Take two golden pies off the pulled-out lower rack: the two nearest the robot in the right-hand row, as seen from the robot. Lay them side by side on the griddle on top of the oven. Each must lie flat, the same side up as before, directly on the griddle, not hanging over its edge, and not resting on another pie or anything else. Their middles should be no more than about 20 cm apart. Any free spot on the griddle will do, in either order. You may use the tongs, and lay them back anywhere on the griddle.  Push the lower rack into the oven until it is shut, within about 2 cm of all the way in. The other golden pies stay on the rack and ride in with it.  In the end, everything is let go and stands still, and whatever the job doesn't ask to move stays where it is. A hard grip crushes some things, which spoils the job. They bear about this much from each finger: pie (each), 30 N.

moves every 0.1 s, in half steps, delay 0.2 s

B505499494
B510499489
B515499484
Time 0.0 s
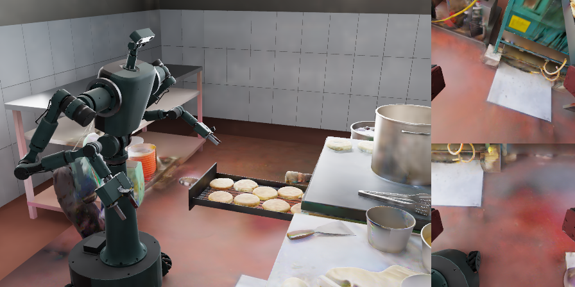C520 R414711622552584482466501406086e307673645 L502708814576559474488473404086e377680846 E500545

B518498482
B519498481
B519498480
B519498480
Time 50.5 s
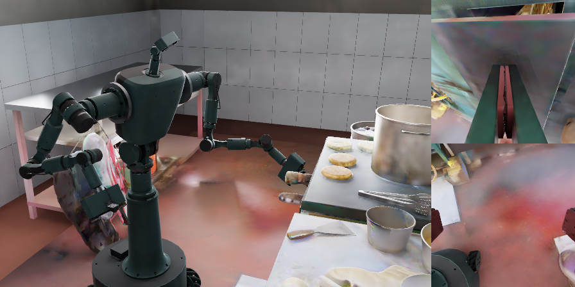C520 R408711591544584467439501421086e313673646 L610727717564544437532410470000e490692765 E520554

L513498494
L513498496
L515498493
L501494504500498500520
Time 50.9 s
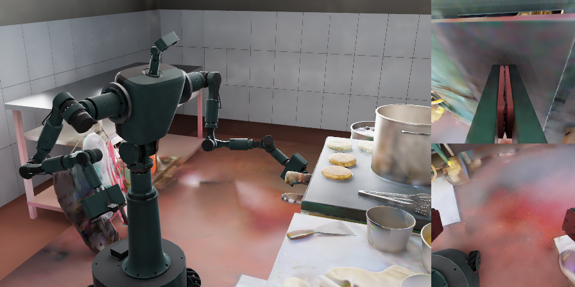C520 R408711591544584467439501421086e313673646 L613727716565544438532410470000e493691764 E520554

L486490515500500500520
L482490516500500500510
L481492514
L490496507
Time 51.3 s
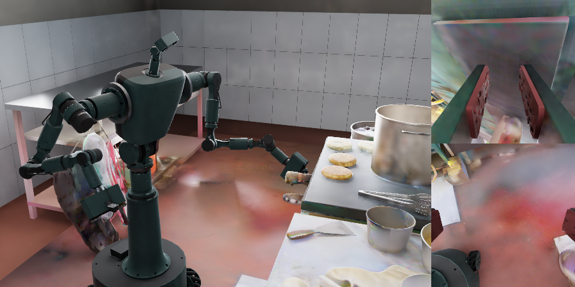C520 R408711591544584467439501421086e313673646 L613726717565544438532410470020e493691764 E520554

L494490506500500500540
L490482509500500500540
L488478510500500500540
L486478510500500500532
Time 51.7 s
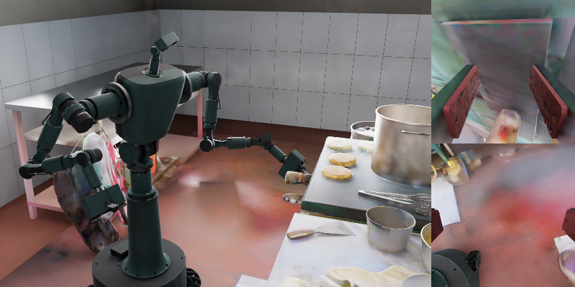C520 R408711591544584467439501421086e313673646 L610723720565544438532410470045e490692764 E520554

L486478510500500500515
L488480510
L488478510
L490482509
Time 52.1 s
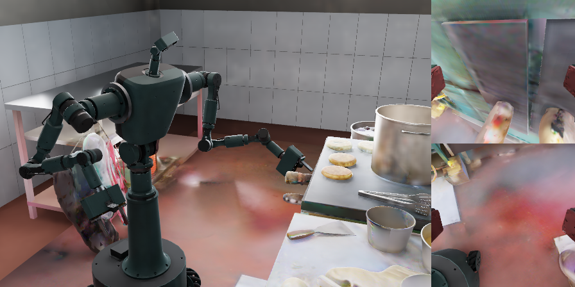C520 R408711591544584467439501421086e313673646 L608718722565544438532410470086e487692764 E520554

L495492504
hold
hold
hold
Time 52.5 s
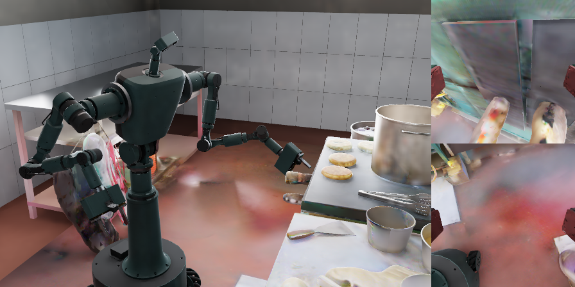C520 R408711591544584467439501421086e313673646 L606715724565544438532410470086e486692764 E520554

hold
hold
hold
hold
